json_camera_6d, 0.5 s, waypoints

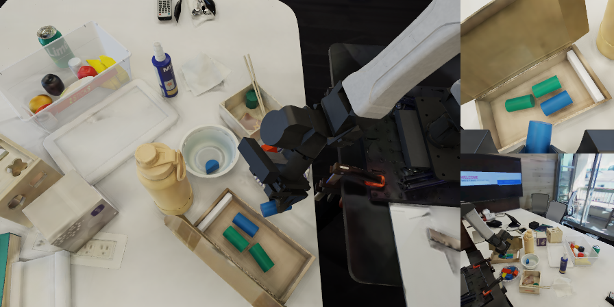R 102 106 621, -44 77 47, -42 -63 65, 27. Camera 723, 0 -45 -89
{"arm": {"position": [0.102, 0.106, 0.621], "rotation": [-0.798, -0.092, -0.596, -0.416, -0.631, 0.654], "gripper": 0.027}}

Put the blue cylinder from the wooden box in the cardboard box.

{"arm": {"position": [0.115, 0.212, 0.613], "rotation": [-0.555, 0.213, -0.804, -0.793, -0.427, 0.434], "gripper": 0.000}}
